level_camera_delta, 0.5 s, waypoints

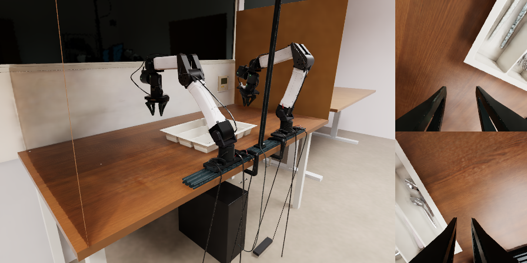R 294 284 1389, -10 96 26, 94 1 33, 21. L -206 284 1154, -2 100 1, 96 2 -28, 43. Camera 428, 0 31 95, 100 0 0

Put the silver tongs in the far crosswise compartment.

R500500500500500500501 L499503496499499498501
